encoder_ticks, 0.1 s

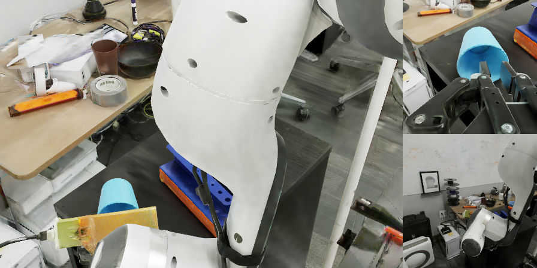R joints 36 43 10 -118 -88 106 -23, 518 216 70, 67 -64 -38, -68 -73 2, 22. Camera 87 566 735, 46 -60 -65, -80 -60 0
2454,2537,2162,705,1051,3251,1791,22

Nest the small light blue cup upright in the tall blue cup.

2463,2558,2163,722,1037,3247,1811,22
